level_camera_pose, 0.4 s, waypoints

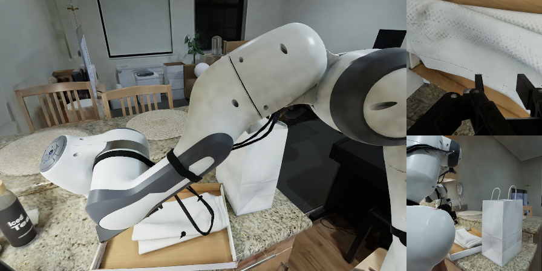R -149 499 445, 32 85 41, -85 45 -27, 42. Camera 649, 0 49 87, 100 0 0
R463625361532585541415545473042

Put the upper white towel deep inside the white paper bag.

R441637359544572554420558487042
